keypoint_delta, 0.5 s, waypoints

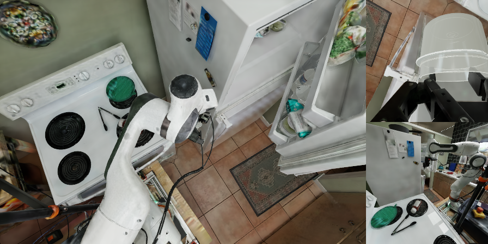R 47 710 285, 13 98 15, -84 3 54, 51. Camera 1073, 0 94 35, 100 0 0

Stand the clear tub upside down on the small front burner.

R439543515507509462446501503
